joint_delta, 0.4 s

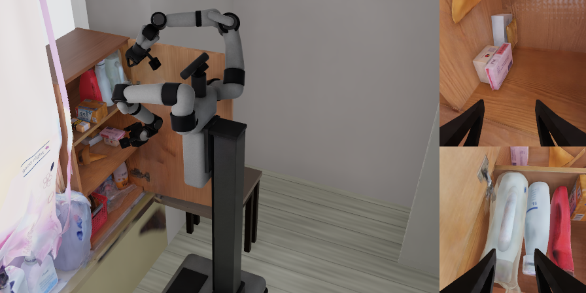R joints -150 48 -107 -99 -7 -46 -53, 360 -124 507, 55 -18 -81, 9 98 -15, 38. L joints -86 -2 -117 -100 -114 -41 -67, 408 -98 141, 89 -29 -35, 33 -10 94, 51. Camera -838 1714 1545, 32 -76 -56, -92 -39 0

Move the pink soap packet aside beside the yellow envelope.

R500500500500500500500501 L638383450730400543586495
